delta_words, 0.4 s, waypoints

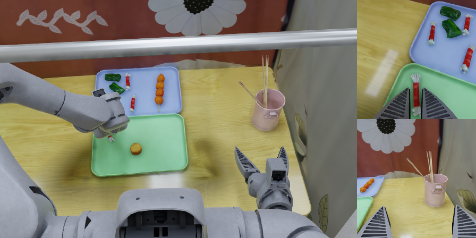R 228 991 601, -1 37 93, 100 1 1, 119. L -233 1113 756, -20 88 43, 91 0 42, 20. Camera 1149, 0 81 58, 100 0 0

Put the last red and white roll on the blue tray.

L left 1 down 11 away 2 cw 1 close 1
